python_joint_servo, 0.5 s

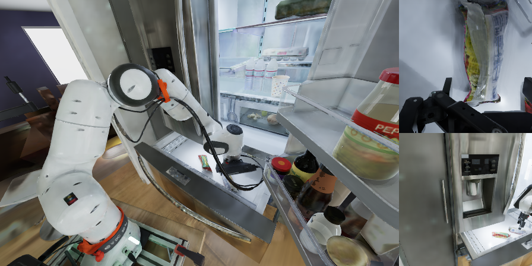R joints -15 36 -21 -119 46 149 -100, 466 -343 -130, 13 9 -99, -46 89 2, 88. Camera -74 -431 535, 76 34 -56, 34 -93 -10
arm.servo_j([-0.257, 0.634, -0.374, -2.078, 0.795, 2.606, -1.741])
arm.gripper.move(0.088)

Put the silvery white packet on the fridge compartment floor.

arm.servo_j([-0.263, 0.651, -0.366, -2.070, 0.796, 2.620, -1.755])
